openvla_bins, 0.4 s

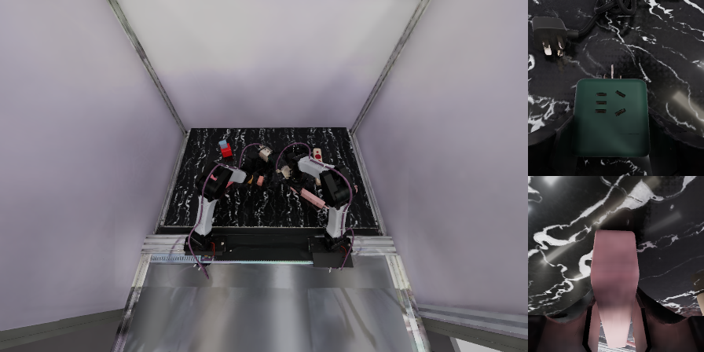R 203 82 1037, 5 53 84, 62 -68 39, 27. L 29 -77 1122, 66 -38 65, 71 60 -37, 58. Camera 964, -2 -50 -86

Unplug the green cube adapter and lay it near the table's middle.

128 128 128 128 128 128 0 128 128 127 129 128 128 49
